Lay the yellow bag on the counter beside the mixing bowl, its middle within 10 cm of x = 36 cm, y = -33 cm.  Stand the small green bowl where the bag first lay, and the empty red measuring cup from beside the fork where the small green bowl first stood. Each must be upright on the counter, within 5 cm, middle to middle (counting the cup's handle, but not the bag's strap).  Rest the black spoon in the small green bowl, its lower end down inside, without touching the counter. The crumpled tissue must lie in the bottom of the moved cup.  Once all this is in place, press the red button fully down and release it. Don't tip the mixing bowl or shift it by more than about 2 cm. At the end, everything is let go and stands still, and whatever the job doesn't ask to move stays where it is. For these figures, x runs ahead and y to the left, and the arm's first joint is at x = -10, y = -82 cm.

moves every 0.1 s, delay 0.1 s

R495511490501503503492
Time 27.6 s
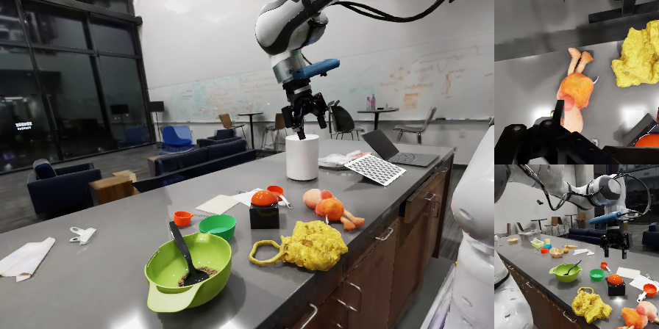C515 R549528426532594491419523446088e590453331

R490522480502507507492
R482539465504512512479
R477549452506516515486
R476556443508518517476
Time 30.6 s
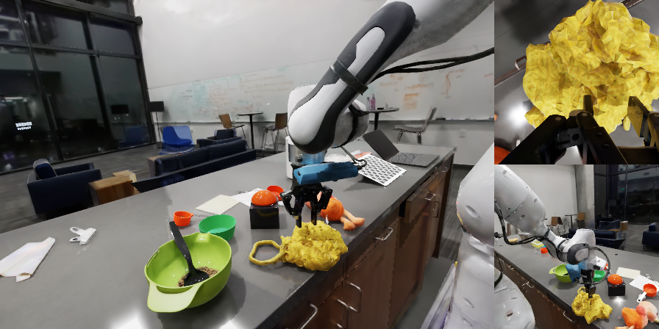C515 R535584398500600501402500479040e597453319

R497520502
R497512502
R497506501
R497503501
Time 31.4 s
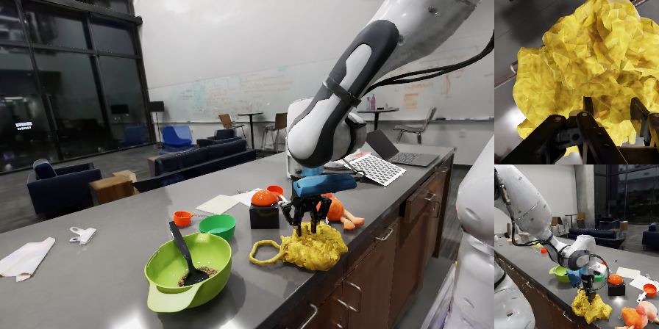C515 R535590398500600500402500479040e593453324

R498500502
R498500502
hold
hold
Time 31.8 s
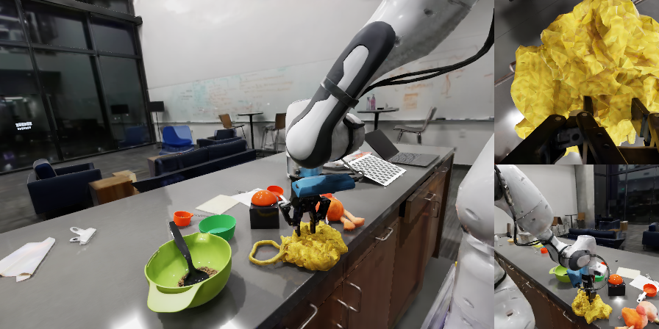C515 R534590398500600500402500479040e592453325

hold
hold
hold
R501499499500499500460
R501499499500499500460
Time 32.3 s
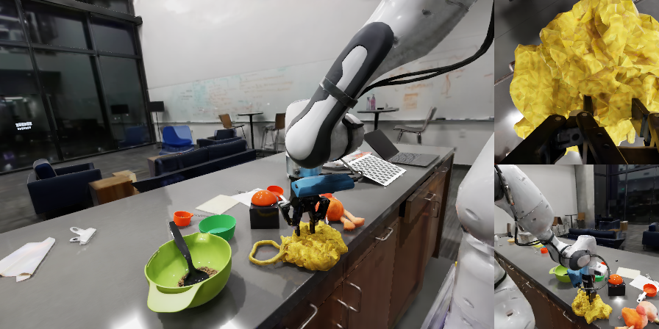C515 R534590398500600500402500479039e592453325

R501499499500499500462
R501499499500500500473
R502499499500500500483
R502499499500500500489
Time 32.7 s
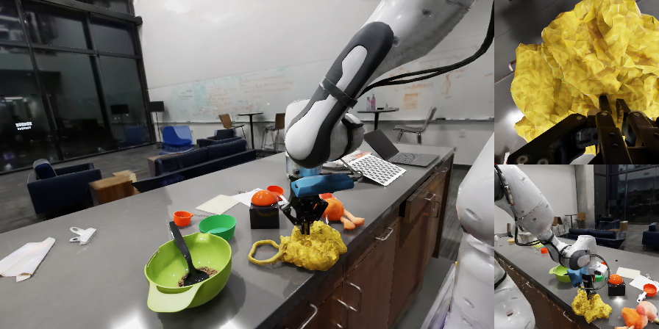C515 R534590399500600500402500479008e592453325

R502482499500500500492
R502465499500500500493
R496439495500500500493
R489419492501500501493
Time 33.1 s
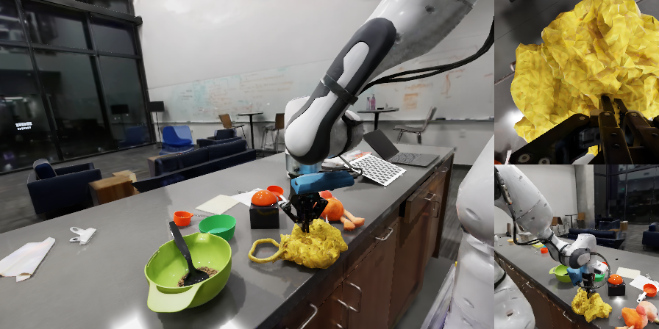C515 R534587398501600499402501478007e594453323

R473414482
R460417472
R446438461
R436457456
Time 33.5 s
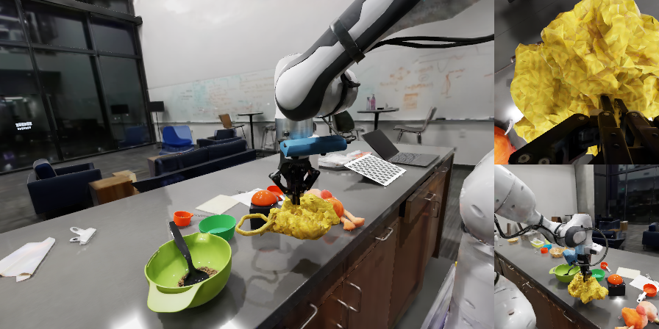C515 R525564394499600500403499477008e601455312

R430477454
R427489455499501498492
R424495456498502497492
R422497457497502497492
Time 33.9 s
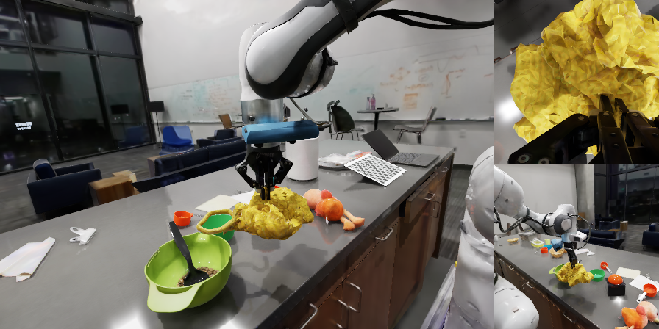C515 R505555379498600502403498476009e600455311

R419498458497502498492
R418497459497502498492
R417497459497502498492
R416497460498502498492
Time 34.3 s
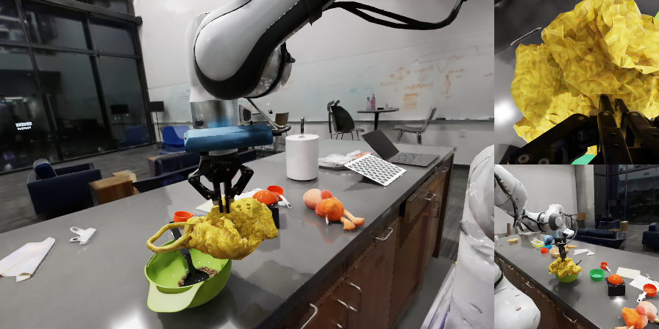C515 R483554364498600501403498476009e590453318

R417497461499502497492
R417497463499502497492
R416497463499502497492
R414498464499502497492
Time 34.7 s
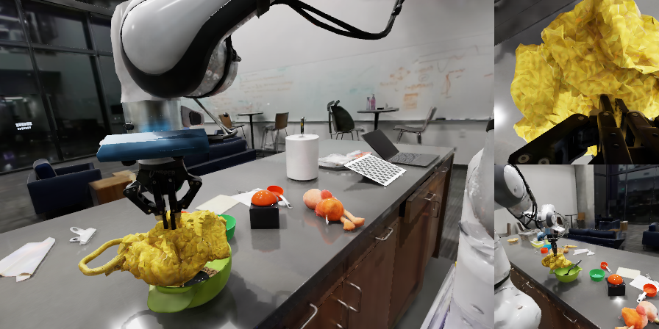C515 R460553349498600500403498476009e575455327

R413501464500502497492
R412503463500502497492
R415517465500503497492
R419529467500503497492
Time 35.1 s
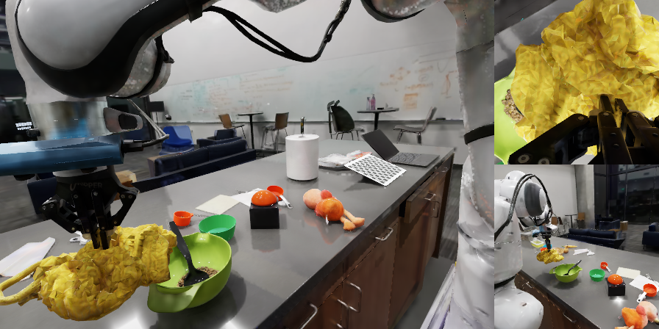C515 R437552335498600500403498476009e557461336

R432546477500503498492
R444558485500503498492
R461567496501503498492
R471570502502502499492
